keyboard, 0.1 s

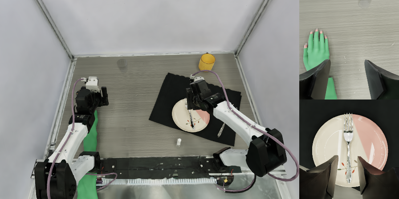R 203 834 453, -8 79 60, 99 1 12, 31. L -280 788 493, 4 39 92, 100 0 -4, 60. Camera 945, -2 86 50, 100 3 0

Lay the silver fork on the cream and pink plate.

-
